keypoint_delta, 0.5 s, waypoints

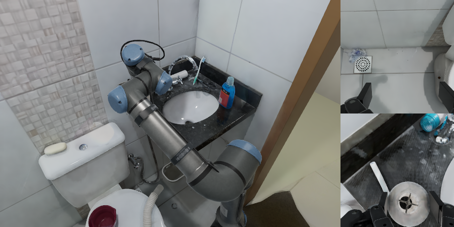R -109 617 824, 5 87 49, 100 0 -10, 57. L -580 771 186, -29 88 38, 80 0 60, 88. Camera 701, 0 68 74, 100 -1 0

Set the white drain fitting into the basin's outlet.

R500479500539500497459500505
